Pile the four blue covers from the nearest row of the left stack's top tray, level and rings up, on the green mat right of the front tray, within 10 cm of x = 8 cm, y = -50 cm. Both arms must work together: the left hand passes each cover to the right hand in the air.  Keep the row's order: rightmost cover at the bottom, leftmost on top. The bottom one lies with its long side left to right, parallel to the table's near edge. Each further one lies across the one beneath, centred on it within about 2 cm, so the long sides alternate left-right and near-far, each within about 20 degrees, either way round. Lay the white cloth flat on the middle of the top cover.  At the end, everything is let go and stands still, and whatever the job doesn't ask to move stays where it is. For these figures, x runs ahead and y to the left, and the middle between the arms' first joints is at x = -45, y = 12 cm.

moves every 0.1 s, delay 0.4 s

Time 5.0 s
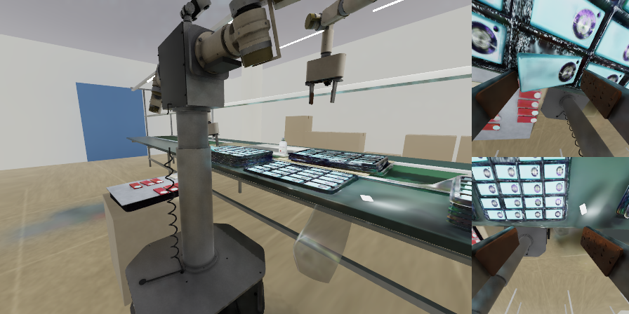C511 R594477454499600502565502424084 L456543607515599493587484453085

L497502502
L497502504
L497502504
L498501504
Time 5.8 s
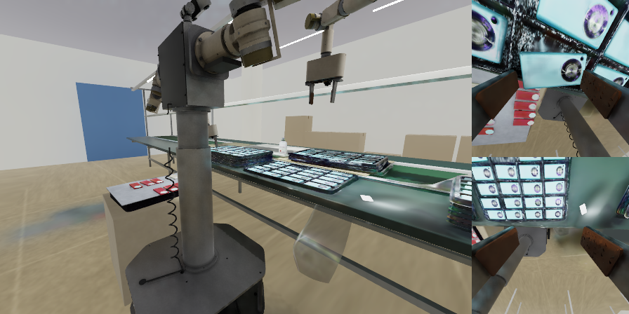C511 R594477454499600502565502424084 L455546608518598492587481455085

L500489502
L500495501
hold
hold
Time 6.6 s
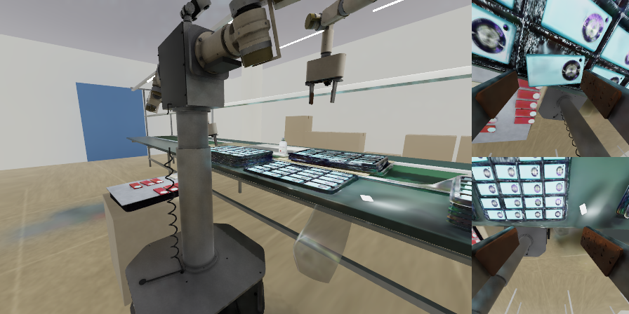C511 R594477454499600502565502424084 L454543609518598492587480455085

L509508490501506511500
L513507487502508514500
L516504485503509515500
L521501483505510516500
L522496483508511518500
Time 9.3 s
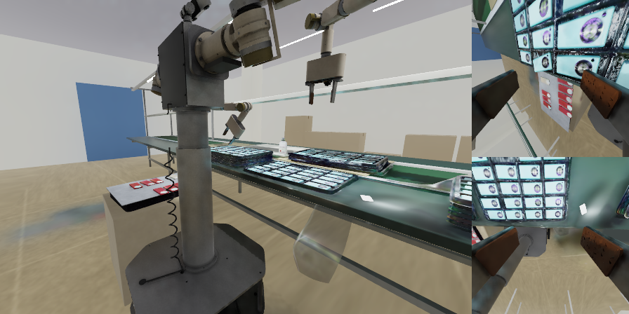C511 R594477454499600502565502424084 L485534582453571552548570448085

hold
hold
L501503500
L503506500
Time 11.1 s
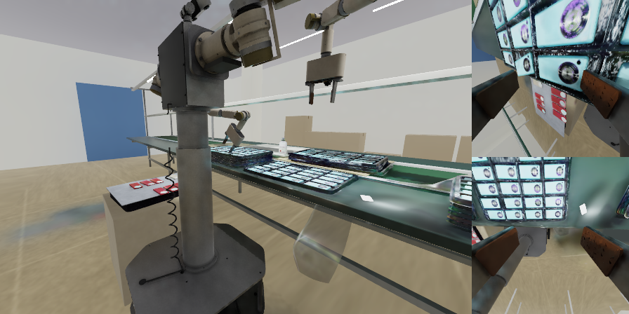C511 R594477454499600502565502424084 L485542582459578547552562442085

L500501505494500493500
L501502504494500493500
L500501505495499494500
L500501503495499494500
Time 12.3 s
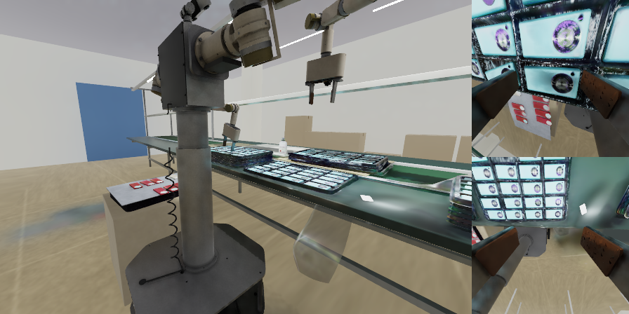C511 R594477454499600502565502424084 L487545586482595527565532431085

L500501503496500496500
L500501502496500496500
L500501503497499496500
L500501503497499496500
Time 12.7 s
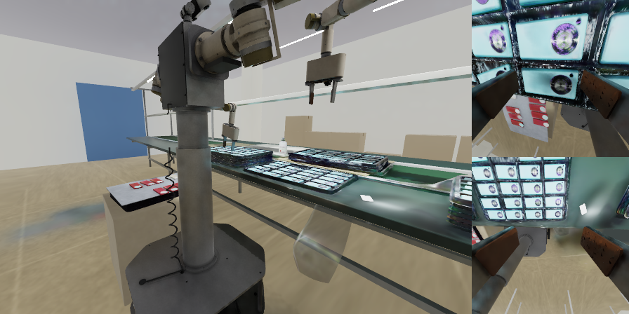C511 R594477454499600502565502424084 L487545587488597522567524430085

hold
hold
hold
hold
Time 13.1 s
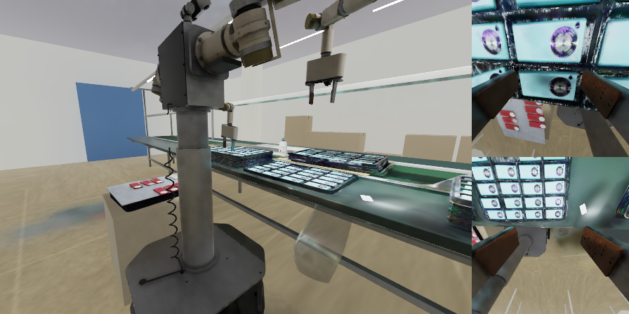C511 R594477454499600502565502424084 L488545588494599516569516429085

hold
L497504496498500501500
L490511489496500502500
L488512488496500502500
L494506494
L498501499
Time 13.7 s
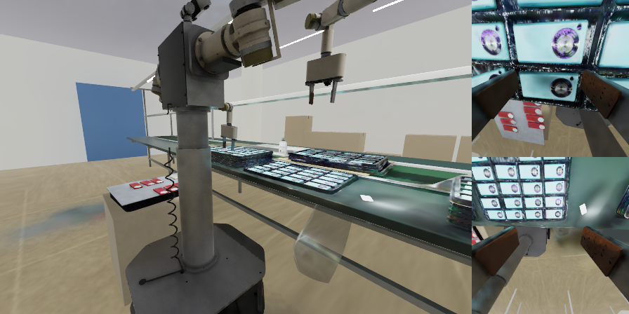C511 R594477454499600502565502424084 L487546587494599515569515429085

hold
hold
hold
hold
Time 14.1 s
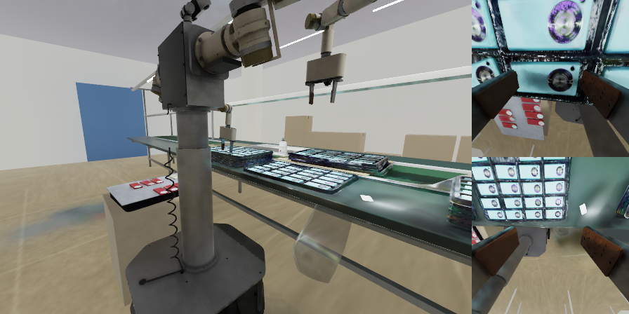C511 R594477454499600502565502424084 L485548585493599512568514428085

L498505497
L496509494498501500500
L495508494
L495506497499500501500
L495503501
L495501504
L496500504
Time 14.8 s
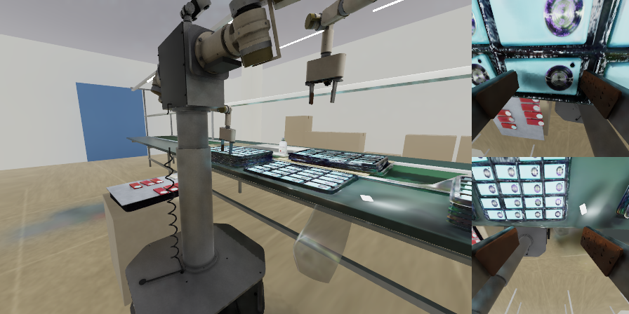C511 R594477454499600502565502424084 L483551583493599510568512427085

L498499502
L498496502500502500500
L498492502500504500500
L498490504500504500500
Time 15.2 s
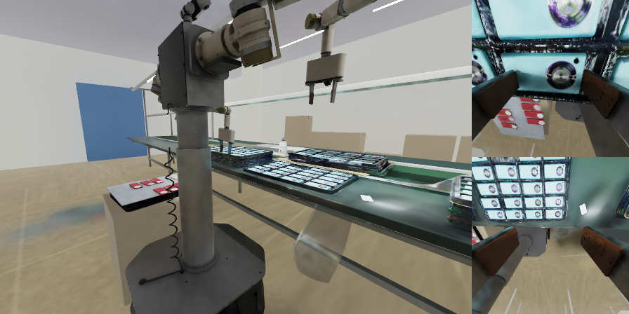C511 R594477454499600502565502424084 L482552583492599509568512427085

L498489504501505499500
L496488503501507498500
L494488504500509499500
L493489504500511499500
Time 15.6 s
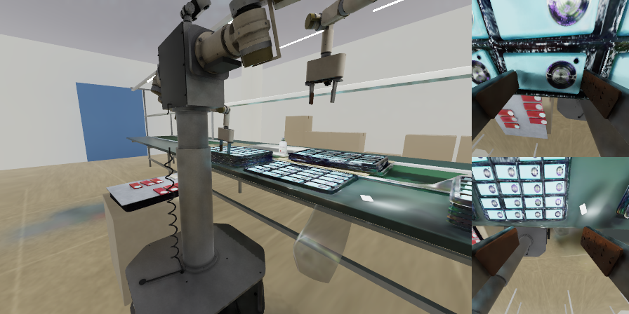C511 R594477454499600502565502424084 L481549583493599509564512424085

L494491502501511499500
L494494500500511501500
L494497498500511501500
L495500498499510501500
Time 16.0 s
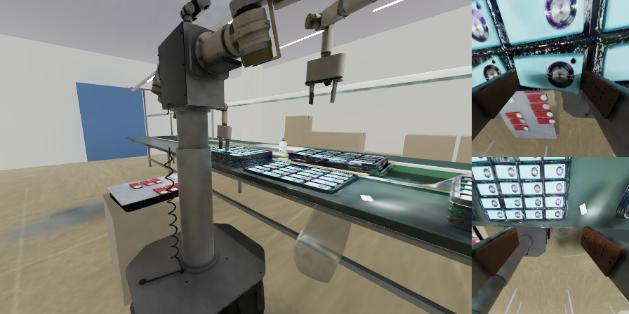C511 R594477454499600502565502424084 L478545585496599510553511416085

L495503497498510502500
L498506498498506500500
L500508498497503498500
L499509498497502498500
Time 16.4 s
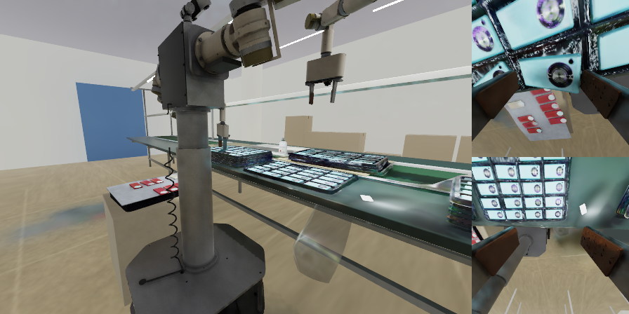C511 R594477454499600502565502424084 L476543584497599511538511408085

L498508499497501498500
L499507499497501498500
L499504500
L501502498
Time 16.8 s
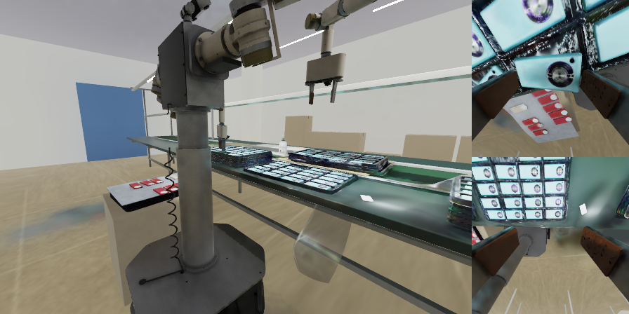C511 R594477454499600502565502424084 L476546583499600507531507405085

L504502497
L504502497
L504501497
L504501498
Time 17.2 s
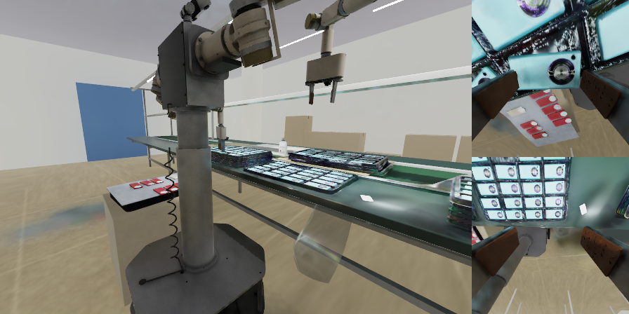C511 R594477454499600502565502424084 L475548583500600505531504405085

L502501499
L501494499
L501488499
L501489499
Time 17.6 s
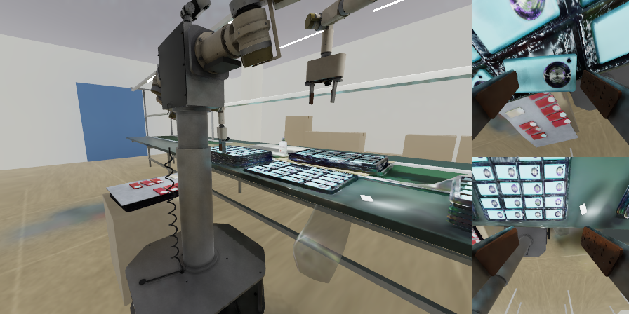C511 R594477454499600502565502424084 L477548582501600505531504405085

L501494499
hold
hold
hold
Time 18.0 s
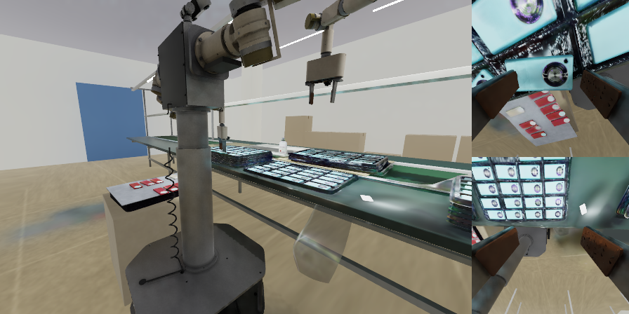C511 R594477454499600502565502424084 L477546581500600504531504405085

L500501498498500500500
L499502492493499500500
L499502484488497498500
L501501478483496497500
L505497475480494495500
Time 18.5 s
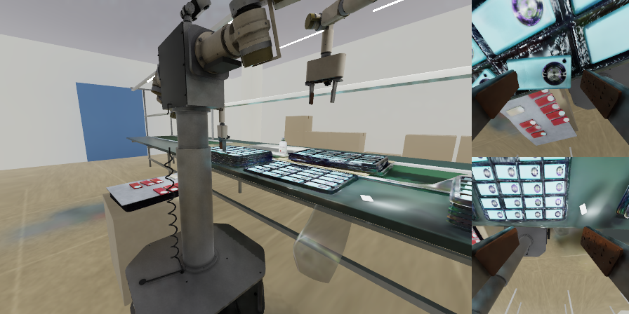C511 R594477454499600502565502424084 L477545580500600503531503405085

L511490476478491492500
L516483479477490490500
L522477486479488489500
L525473492481486489500
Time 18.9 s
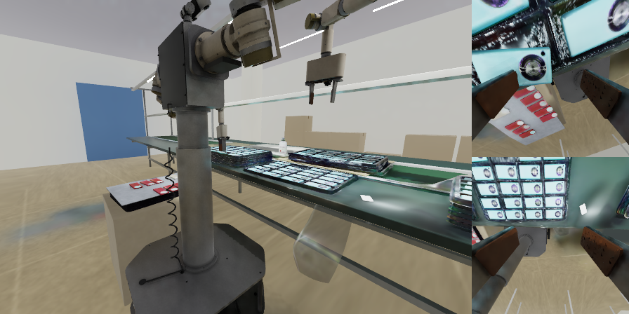C511 R594477454499600502565502424084 L478545571506598479535478409085

L525473500484486489500
L523475505487488490500
L517479508491491492500
L510488506495494495500
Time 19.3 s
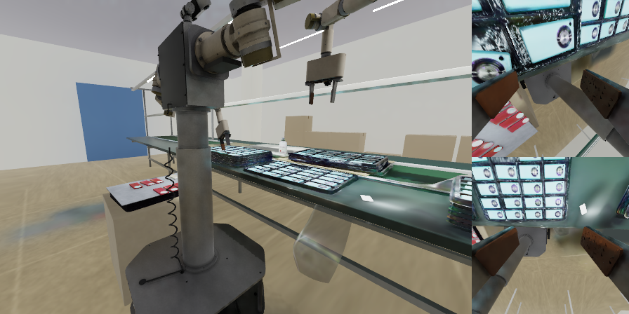C511 R594477454499600502565502424084 L488536563527583451543444429085

L503496503498498499500
hold
hold
hold
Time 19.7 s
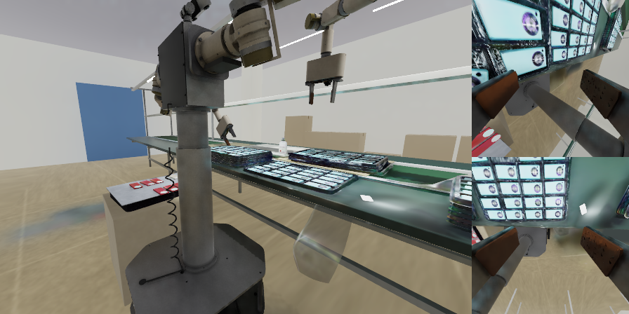C511 R594477454499600502565502424084 L496527565544571445545429445085

hold
L502515501
L502543501501499499500
L499548499
L497525498
L499505499
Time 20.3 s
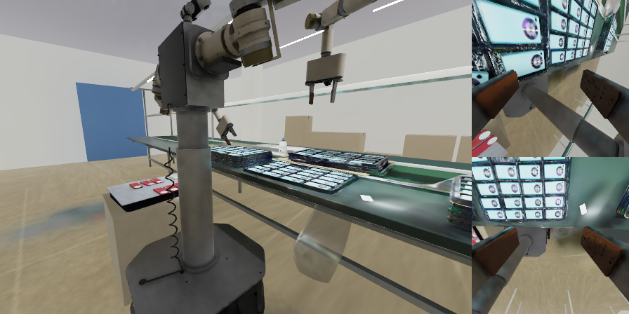C511 R594477454499600502565502424084 L496529566544571445545429445085

hold
hold
hold
L502503500
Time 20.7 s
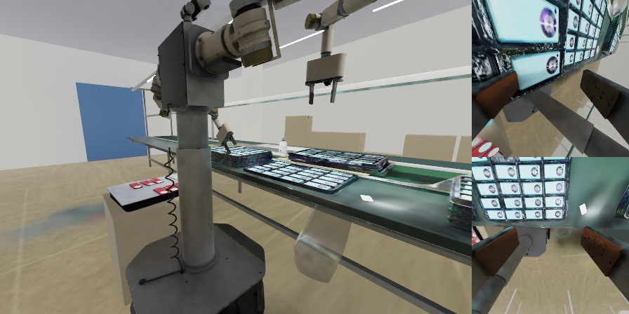C511 R594477454499600502565502424084 L496541566545571446545429445085

L503507500
L503506498
L503504497
L502501497
L502500497
L502500498
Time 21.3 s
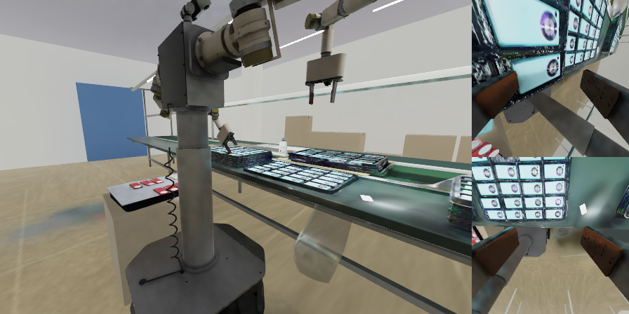C511 R594477454499600502565502424084 L497543566545571446545429445085

L501500499
L500496500
L498492502
L501497503506500505500
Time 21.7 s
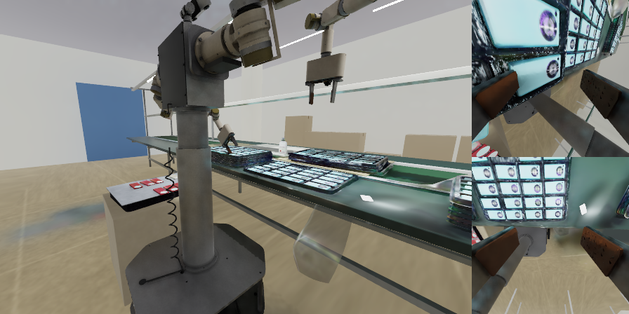C511 R594477454499600502565502424084 L498543565545571446545429445085

L504503503512499509500
L505501499509500505500
L504501499508501505500
L504503501510500507500
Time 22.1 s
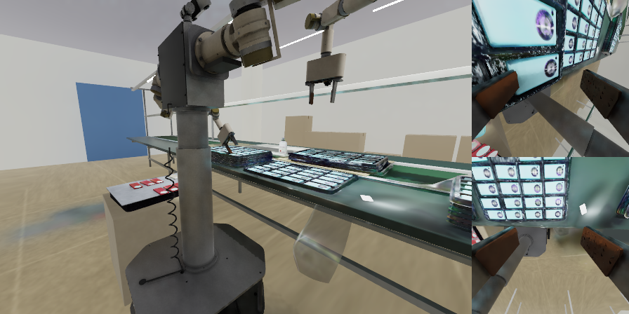C511 R594477454499600502565502424084 L498542566543574449548433443085

L505501501510500506500
L504501500508499506500
L504502500508500505500
L504502500508500505500
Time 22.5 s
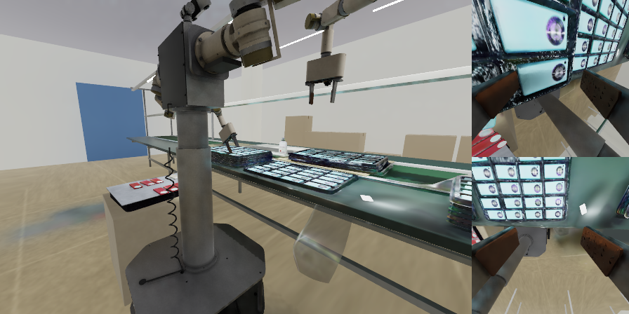C511 R594477454499600502565502424084 L500544567535585461555448435085

L504501500507500504500
L503501499506500504500
L502501500505499504500
L503501500505500503500
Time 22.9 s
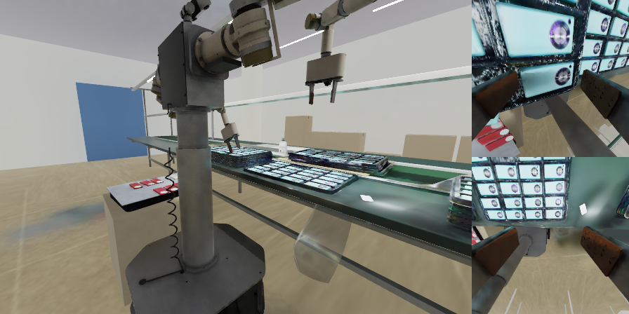C511 R594477454499600502565502424084 L501544567527592473560462429085

L502501500505500503500
L502501500504500503500
L503501500504500503500
L503501500505500504500
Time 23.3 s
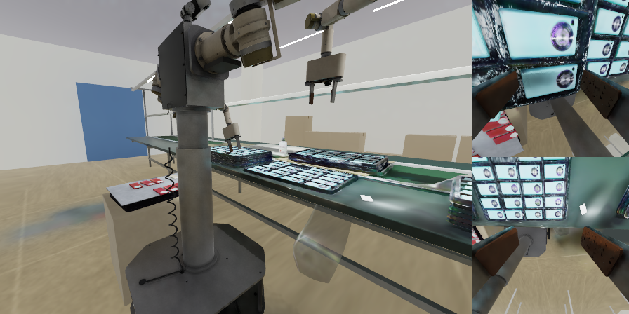C511 R594477454499600502565502424084 L501545567522596481561471427085

L502501500505500504500
L503501500505499503500
L503501500505499503500
L502501499504500503500
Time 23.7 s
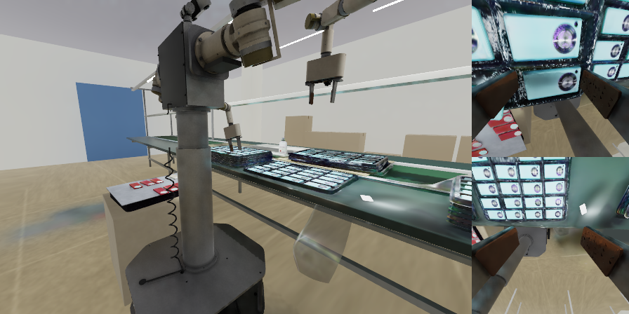C511 R594477454499600502565502424084 L502546568517598488563480425085

L502501500504500503500
L502501500503500502500
hold
hold
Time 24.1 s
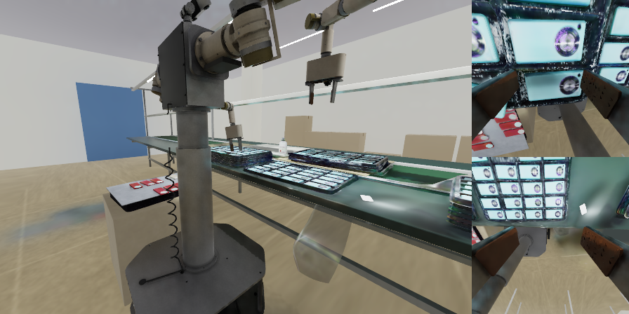C511 R594477454499600502565502424084 L503546568512599496565489424085

hold
hold
L496504496499500501500
L489510489496500502500
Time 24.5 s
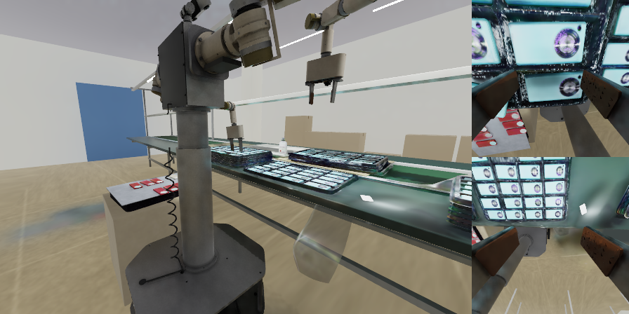C511 R594477454499600502565502424084 L504546568510599498565492424085

L488511488496500502500
L493505495
L498501499
hold
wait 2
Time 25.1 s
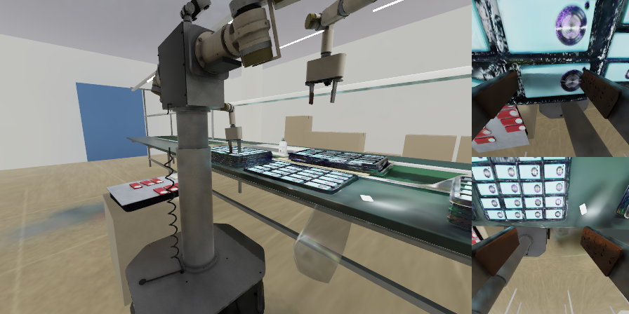C511 R594477454499600502565502424084 L500549565508600495565491424085

L497504497499500500500
L493508494498501501500
L495506496
L497504497
L496504497499500501500
L501502496498497500500
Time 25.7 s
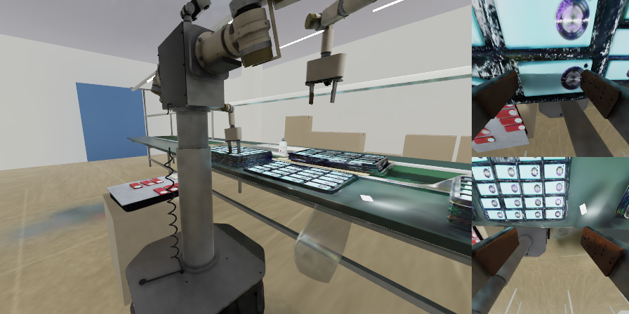C511 R594477454499600502565502424084 L499551564507600493565490424085

L507500495498494498500
L505500497499497498500
L501499499
L501495500
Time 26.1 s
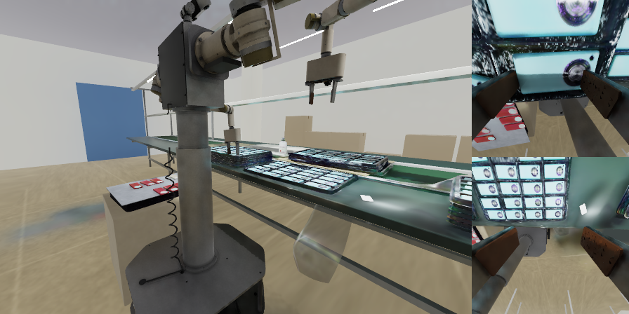C511 R594477454499600502565502424084 L498552562507599492566489426085

L503492501
L504490501500498499500
L504488500500497498500
L503488499499495498500
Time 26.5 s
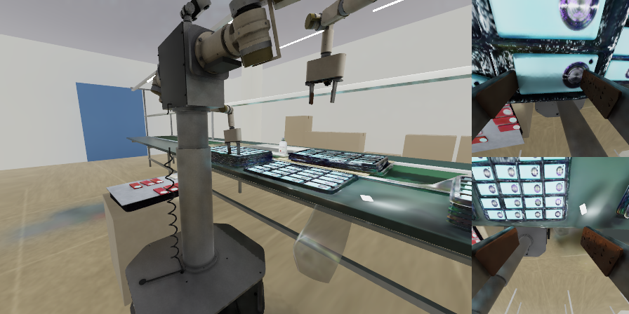C511 R594477454499600502565502424084 L499552562508599491568488428085

L502488498499492499500
L500489498500491499500
L500489497500491499500
L499493496499491500500
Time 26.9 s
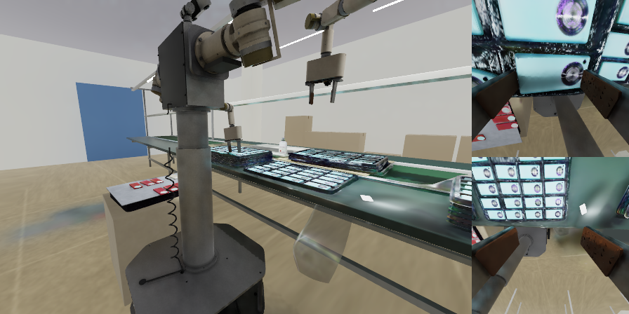C511 R594477454499600502565502424084 L500547562511599491571486431085

L498497497498491500500
L497500498498491501500
L497503498499491501500
L497506499498495500500
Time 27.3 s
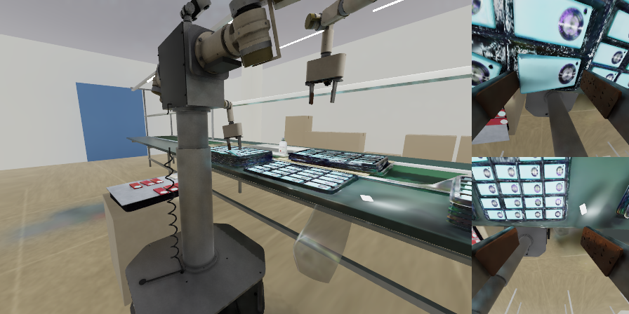C511 R594477454499600502565502424084 L500543561513599492580485442085

L497507500497498499500
L497507501497498499500
L497508501497499499500
L498505501
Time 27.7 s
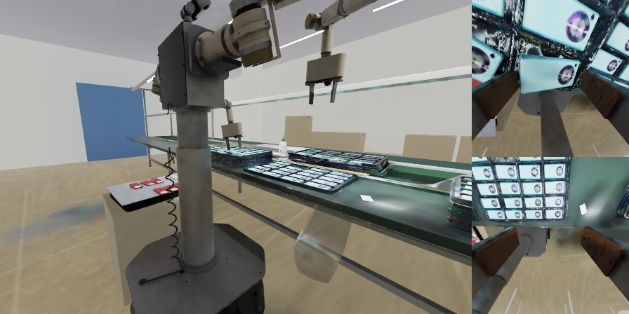C511 R594477454499600502565502424084 L500543559514599491586484452085

L498502503
L497501504
L497502504
L498502504
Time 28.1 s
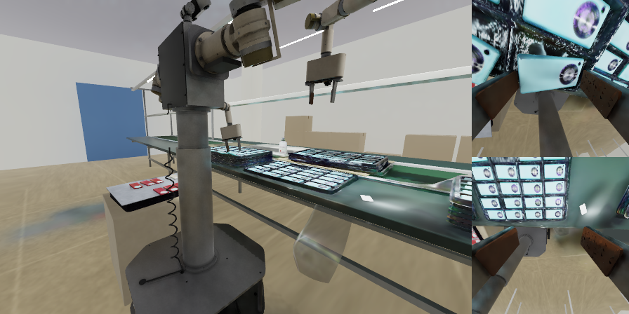C511 R594477454499600502565502424084 L499546560515598487586480454085

L498501504
L499500502
L499494501
L499489501
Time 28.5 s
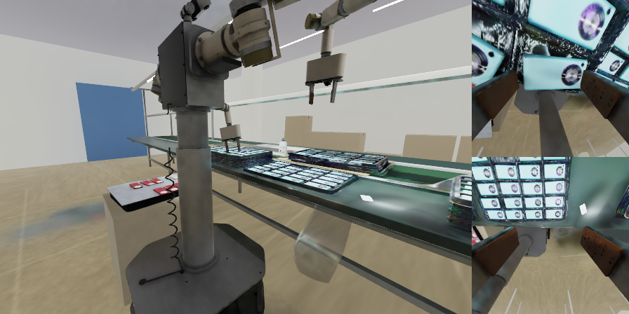C511 R594477454499600502565502424084 L498547561515598487586480454085

L499489502
L500495501
hold
hold
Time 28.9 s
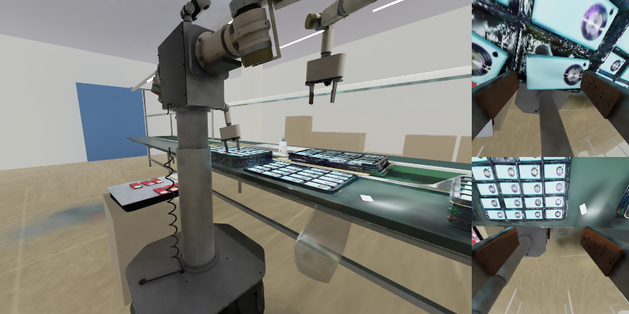C511 R594477454499600502565502424084 L497545561515598486587480454085

hold
L502497502500508500480
L504494504500516500480
L503496503500509500493
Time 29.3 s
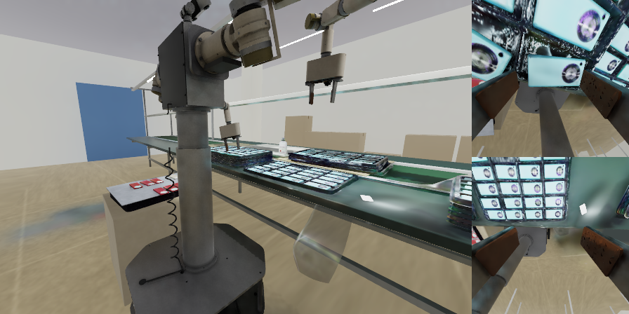C511 R594477454499600502565502424084 L497544562515598486587480454085

L502498501
L500500500
hold
hold
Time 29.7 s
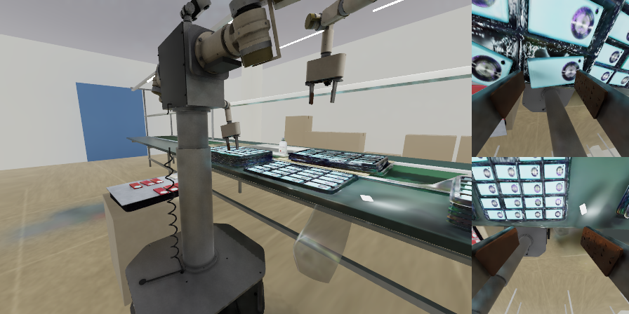C511 R594477454499600502565502424084 L498542563513598485579480442067

L500500500501503500500
L500501500501507500500
L500501499501511500500
L500502500502513500500
L500502500503515500500
L499502500503518500500
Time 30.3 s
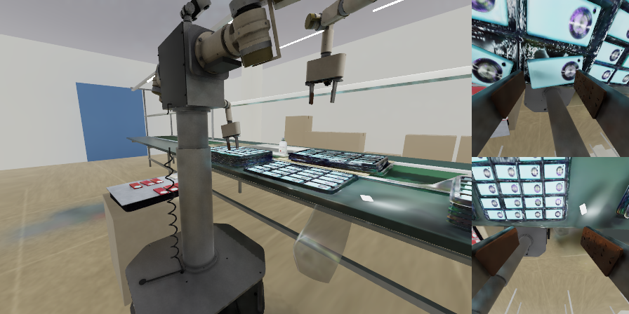C511 R594477454499600502565502424084 L498542563512598485576481438066

L499502499502520500500
L500503500502522500500
L500503500503523500500
L499502499503523500500
